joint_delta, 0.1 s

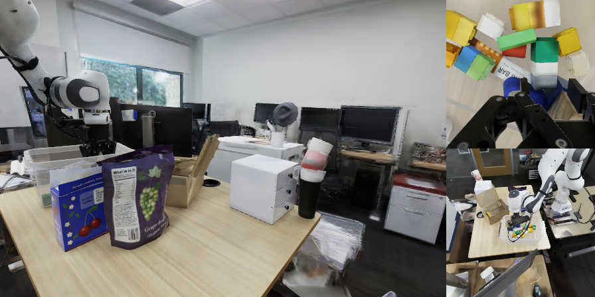R joints 38 15 -13 -126 6 141 95, 507 233 91, 0 1 -100, 96 28 0, 50. Camera 126 -591 351, 80 56 -21, 58 -82 4

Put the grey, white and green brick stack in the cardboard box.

R496542507509516532484499
